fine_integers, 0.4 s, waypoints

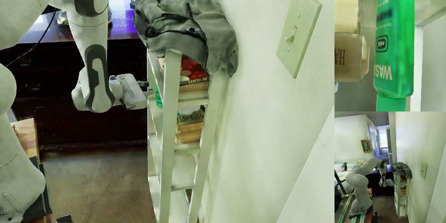R 479 363 -73, 100 -3 -7, 3 100 -4, 42. Camera 174 -517 622, 30 69 -66, 92 -40 0
47943,36299,-7331,-28,16404,-519,4189

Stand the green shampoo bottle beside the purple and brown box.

52301,36434,-8581,175,15990,-303,4296
